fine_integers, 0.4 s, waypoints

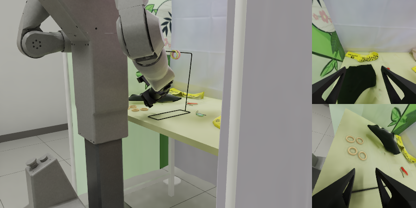R 251 5 60, 28 79 -54, 91 -4 41, 51. L 442 242 273, 92 -2 -39, 0 -100 4, 89. Camera -518 -1061 338, 59 78 -22, 80 -60 -1
25102,479,5981,-16115,-19089,-12675,5142,44155,24158,27308,25887,329,17197,8934

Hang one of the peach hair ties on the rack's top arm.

27252,6505,3320,-15796,-18983,-6515,5050,44082,24347,27406,25887,329,17198,8934
